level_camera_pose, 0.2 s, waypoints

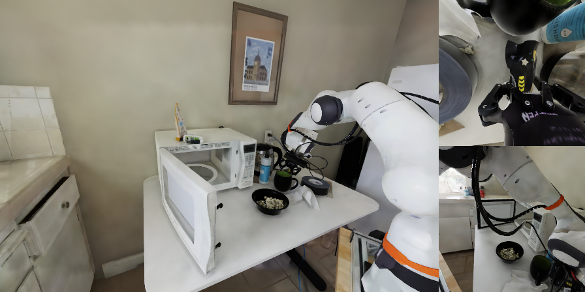R 459 506 1038, -28 94 18, -79 -33 52, 61. Camera 544, 1 29 96, 100 -3 0
R615626509472594518421467552061

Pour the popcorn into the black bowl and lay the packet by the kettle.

R615627510473594519421467552023
